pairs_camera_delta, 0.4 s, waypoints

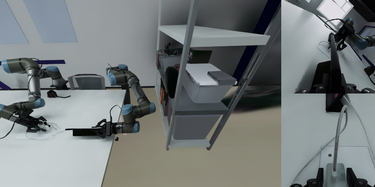R -725 269 866, 79 52 33, -2 56 -83, 40. L -328 249 788, -99 7 13, -4 -97 25, 19. Camera 716, -3 -83 -56

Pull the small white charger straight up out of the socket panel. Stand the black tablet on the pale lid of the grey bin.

R: position x=+0 y=+0 z=+1 rotation rx=+0.1 ry=+0.1 rz=+0.7 grip=-15 | L: position x=+0 y=+0 z=+0 rotation rx=-0.1 ry=+0.1 rz=+0.1 grip=+6
